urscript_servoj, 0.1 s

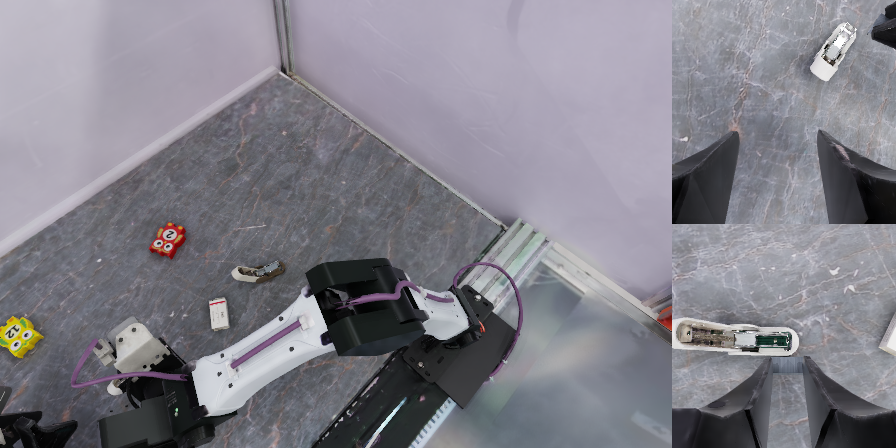R joints 66 126 94 -31 53 55, 304 95 69, 84 -7 -54, -7 -100 2, 24. L joints 11 91 58 -34 52 56, 341 252 106, 38 -73 -56, -85 -52 9, 58. Camera -1 8 805, 34 -36 -87, -72 -70 1
servoj([1.1499, 2.1928, 1.6378, -0.5390, 0.9335, 0.9683]) # right
rq_move(184) # right
servoj([0.1923, 1.5829, 1.0077, -0.5899, 0.9025, 0.9707]) # left
rq_move(82) # left

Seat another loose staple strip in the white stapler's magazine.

servoj([1.1525, 2.2224, 1.6453, -0.4496, 1.0022, 0.9430]) # right
rq_move(200) # right
rq_move(81) # left
